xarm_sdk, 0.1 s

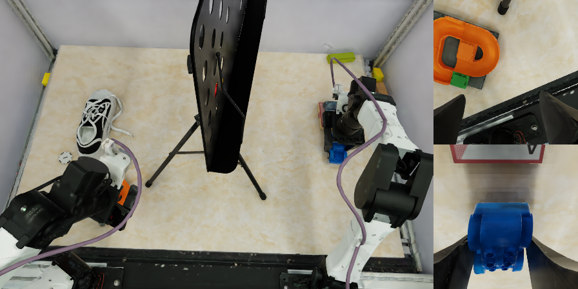R 397 -393 37, 17 -3 -98, 0 -100 3, 54. L 170 209 161, 46 -21 -86, -42 -91 0, 83. Camera -7 -29 884, 42 0 -91, 3 -100 1
right.set_servo_cartesian([396.9, -392.7, 37.1, 178.1, -9.9, 0.1])
right.set_gripper_position(554)
left.set_servo_cartesian([169.8, 208.9, 160.8, -179.9, -30.5, -25.1])
left.set_gripper_position(849)

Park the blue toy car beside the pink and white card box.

right.set_servo_cartesian([398.2, -393.0, 21.2, 180.0, -9.2, 0.2])
right.set_gripper_position(850)
left.set_servo_cartesian([169.7, 209.0, 160.7, -179.9, -30.5, -25.1])
left.set_gripper_position(850)
